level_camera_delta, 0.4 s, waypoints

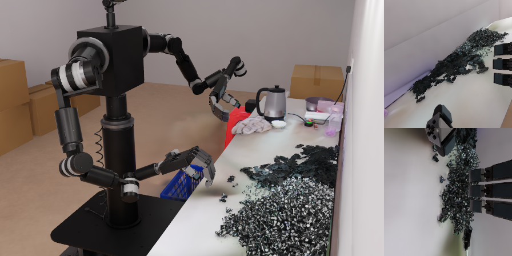R 42 765 1503, 47 88 -2, -55 31 77, 61, tips -112 -58 136, -120 -126 137, -97 -147 137, -73 -165 130. L 236 673 2166, 88 35 -32, -33 -3 -94, 114, tips -112 41 144, -161 175 130, -136 197 130, -109 215 121. Camera 907, 0 34 94, 100 0 0

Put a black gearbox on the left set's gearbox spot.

R579547573480461542481t500495497i512515496m512515496r511515496 L500500500i500500500m501499500r500500500
